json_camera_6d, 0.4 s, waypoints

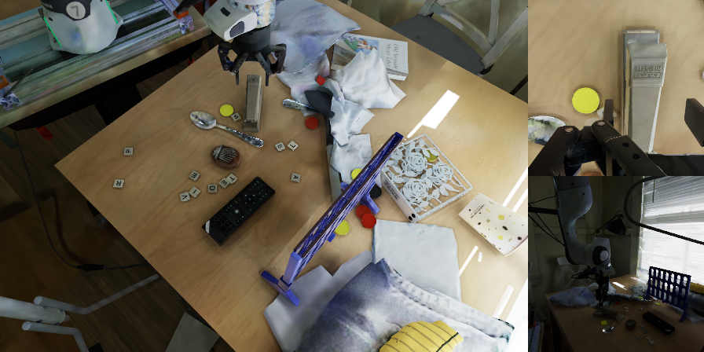R -26 -218 778, -2 47 88, 100 6 -1, 63. Camera 676, 2 -46 -89
{"arm": {"position": [-0.026, -0.218, 0.778], "rotation": [0.055, -0.881, 0.470, 0.998, 0.059, -0.008], "gripper": 0.063}}

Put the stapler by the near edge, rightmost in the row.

{"arm": {"position": [-0.027, -0.186, 0.842], "rotation": [0.065, -0.885, 0.460, 0.998, 0.069, -0.009], "gripper": 0.062}}
